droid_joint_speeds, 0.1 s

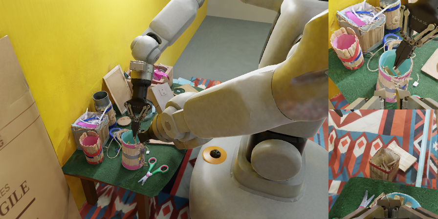R joints 26 72 -88 84 67 -15 -32, 449 153 145, -10 63 -77, 99 16 0, 1. L joints 70 29 -4 -134 -92 5 1, 384 228 228, 53 -42 -74, -62 -78 0, 15. Camera 136 758 789, 26 -74 -62, -95 -33 0

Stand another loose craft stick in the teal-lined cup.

[-0.03, 0.02, -0.01, -0.03, -0.01, 0.01, 0.00, 1.00, 0.00, 0.00, 0.00, 0.00, 0.00, 0.00, 0.00, 0.85]
